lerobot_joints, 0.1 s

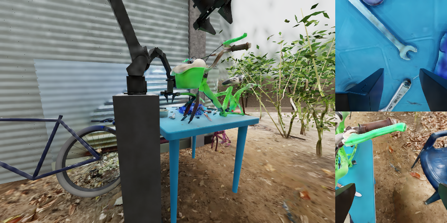R joints 0 69 73 -44 0 0, 348 -211 458, 76 0 -65, -1 -100 0, 86. L joints 28 130 75 -45 9 -56, 309 341 97, -9 -21 -97, 99 -10 -7, 38. Camera -13 -641 205, 29 94 -19, 96 -29 0
{"right_j1.pos": -0.1, "right_j2.pos": 69.1, "right_j3.pos": 72.6, "right_j4.pos": -44.2, "right_j5.pos": 0.2, "right_j6.pos": 0.3, "right_grip.pos": 100, "left_j1.pos": 27.6, "left_j2.pos": 129.5, "left_j3.pos": 74.6, "left_j4.pos": -45.3, "left_j5.pos": 8.5, "left_j6.pos": -56.5, "left_grip.pos": 44}

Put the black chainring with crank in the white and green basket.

{"right_j1.pos": -0.1, "right_j2.pos": 69.1, "right_j3.pos": 72.6, "right_j4.pos": -44.2, "right_j5.pos": 0.2, "right_j6.pos": 0.3, "right_grip.pos": 100, "left_j1.pos": 28.8, "left_j2.pos": 130.6, "left_j3.pos": 76.9, "left_j4.pos": -45.9, "left_j5.pos": 9.0, "left_j6.pos": -59.1, "left_grip.pos": 44}
